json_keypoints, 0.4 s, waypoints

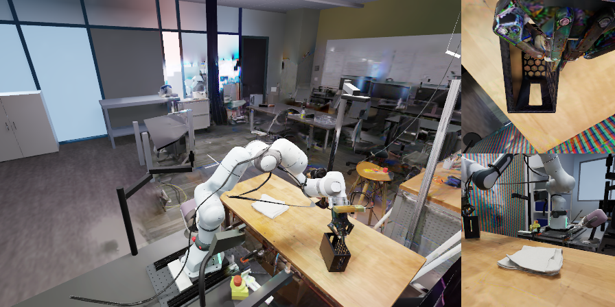R 550 -371 136, -29 -49 -83, 84 -54 3, 5. Camera -402 -784 1000, 51 76 -40, 83 -56 0
{"arm": {"points": [584.4, -312.2, 235.1, 539.4, -363.8, 135.7, 560.9, -377.5, 136.3]}}

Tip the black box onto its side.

{"arm": {"points": [544.5, -329.7, 306.6, 534.9, -327.1, 186.6, 552.6, -336.8, 186.7]}}
